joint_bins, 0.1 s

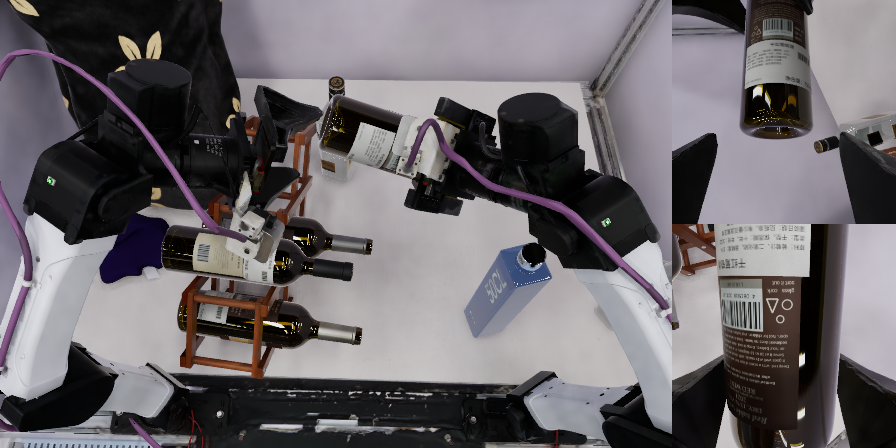R joints 32 74 101 -54 -14 -47, 279 -104 402, 59 67 -45, 77 -29 57, 74. L joints -33 83 121 -69 39 99, 241 52 467, 20 -89 -40, -29 33 -90, 84. Camera -120 -7 981, 45 3 -89, 2 -100 -2

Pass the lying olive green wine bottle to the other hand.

128 128 128 128 128 128 102 128 128 128 128 128 128 255
